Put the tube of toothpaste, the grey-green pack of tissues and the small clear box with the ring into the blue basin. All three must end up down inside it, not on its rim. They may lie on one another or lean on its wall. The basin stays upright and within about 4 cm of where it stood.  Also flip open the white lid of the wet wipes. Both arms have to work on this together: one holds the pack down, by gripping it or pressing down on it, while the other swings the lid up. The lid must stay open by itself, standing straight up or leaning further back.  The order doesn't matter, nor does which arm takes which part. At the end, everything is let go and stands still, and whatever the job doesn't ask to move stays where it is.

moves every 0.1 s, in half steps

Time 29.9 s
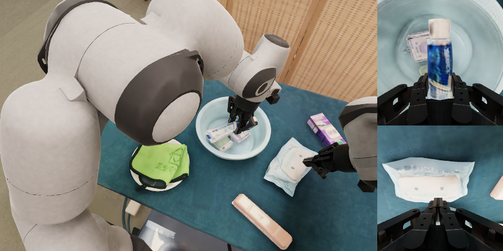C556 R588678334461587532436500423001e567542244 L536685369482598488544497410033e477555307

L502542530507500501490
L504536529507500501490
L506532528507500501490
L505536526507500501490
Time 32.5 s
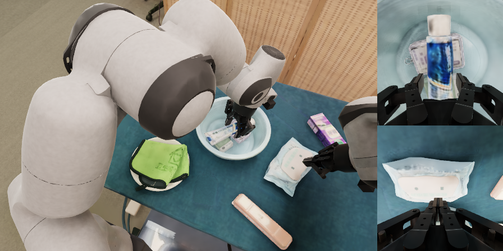C556 R588678334461587532436500423001e567542244 L537695373481598491545500410051e481560312

L501488497
L498490496
L496492495
L496494495
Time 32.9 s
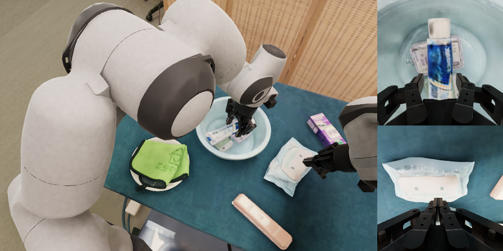C556 R587678334461587532436500423001e567542244 L537694373481598491544500410051e481560312

L495496494
L495480494
L495462494
R504506485 L495438494
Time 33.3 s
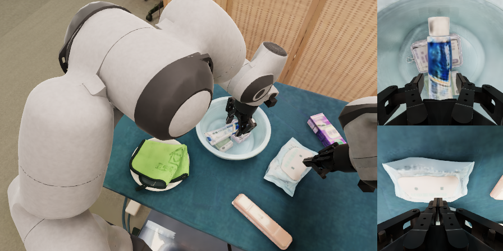C556 R588678334461587532436500423001e567542244 L537691373481598491545500410051e480558311

R509514472 L496422495
R514522457 L497396493505494491500
R516530447 L500378489508488483500
R516532442 L519378454513480470460
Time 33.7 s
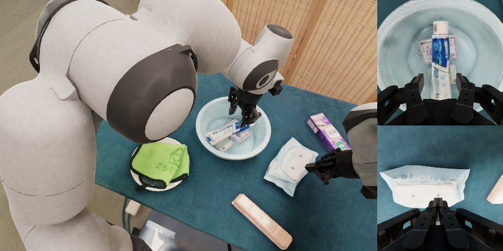C556 R589681329461587531436498423001e568542243 L538676374485599494547501412050e474552305

R516532442 L537382416516474458460
R516530447 L563424376516472453460
R514528452 L576462348516472453460
R509520467 L584498335514474459469
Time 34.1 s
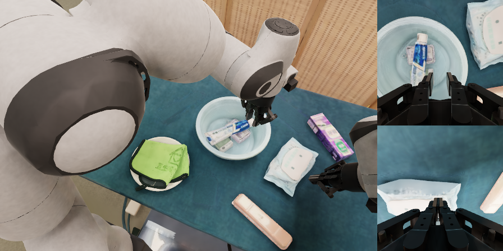C556 R592685321461587530436498423001e569542242 L549663359506600503558499419018e463544294

R505514482 L585518337514474459478
R503508492 L577538365513474461487
R501506497 L567550391511474462500
R501506497 L553568432511476466500
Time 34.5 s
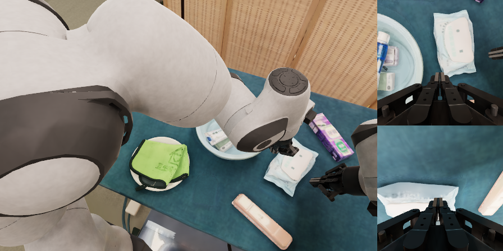C556 R592685320461587530436498423001e569542242 L562669335525596513567492427001e464543288

R501506497 L545582463512478468500
R501506497 L539596489511480471500
R503506497 L535606504508482474499
R502504499 L528596514506486480499
